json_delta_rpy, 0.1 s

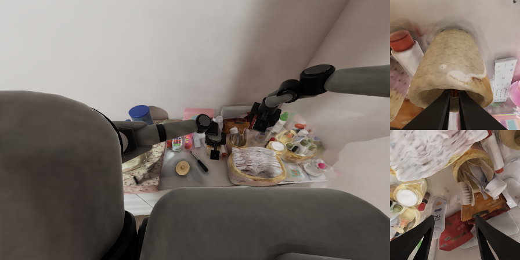R 449 -228 246, 14 -8 -99, 53 85 1, 54. L 470 -49 78, 34 -4 -94, 11 99 0, 10. Base. Camera 65 60 604, 70 0 -72, 0 -100 1

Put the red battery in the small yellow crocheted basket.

{"right": {"grip": 0.61}, "left": {"grip": 0.27}}
